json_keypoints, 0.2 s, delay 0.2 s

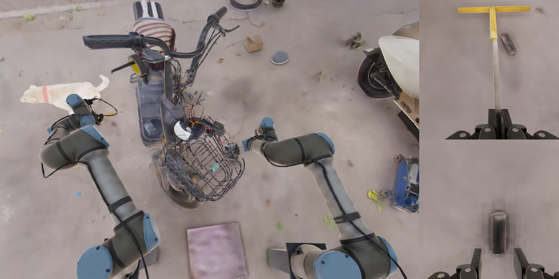R 741 -312 45, 0 0 -100, -99 -13 0, 37. L 783 787 222, 12 5 -99, 42 -91 0, 9. Camera 77 21 1467, 43 1 -90, 2 -100 0
{"right": {"points": [740.7, -312.2, 164.9, 769.3, -308.7, 44.9, 712.5, -315.9, 44.8]}, "left": {"points": [768.9, 780.7, 340.8, 789.0, 774.0, 221.8, 776.8, 800.1, 221.8]}}

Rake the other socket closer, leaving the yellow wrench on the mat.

{"right": {"points": [740.9, -312.2, 165.1, 769.5, -308.7, 45.1, 712.8, -315.9, 45.0]}, "left": {"points": [756.7, 776.7, 324.3, 775.2, 774.2, 205.4, 766.8, 792.3, 205.3]}}
